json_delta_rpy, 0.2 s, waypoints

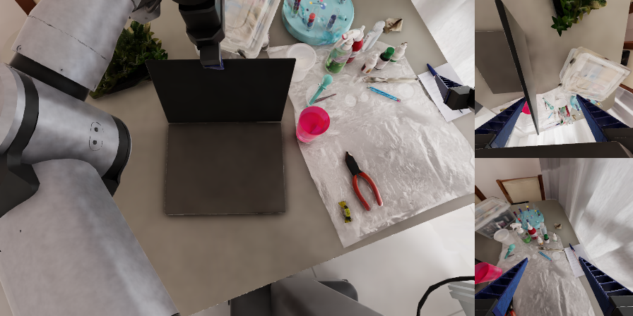R 437 -221 200, 80 12 -58, 14 -99 -1, 103. L 500 226 214, 9 -10 -99, 100 2 9, 103. Camera 148 197 708, 26 0 -97, 0 -100 0

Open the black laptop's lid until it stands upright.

{"left": {"position": {"x": 0.7, "y": 2.0, "z": 1.9}, "rotation": {"roll": 0.2, "pitch": -0.3, "yaw": 0.2}}}
